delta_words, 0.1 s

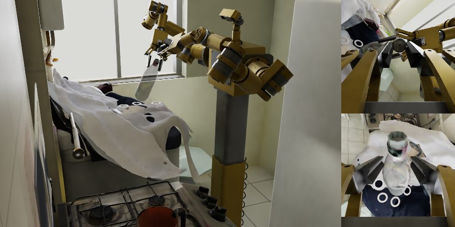R -93 419 1888, -16 77 -61, -91 -35 -21, 55. L -48 315 1824, -46 33 82, 40 -75 53, 27. Camera 854, 0 34 94, 100 0 0

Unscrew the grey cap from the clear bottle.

R right 0 tipaway 0 close 46 L right 2 down 1 tipaway 0 close 27
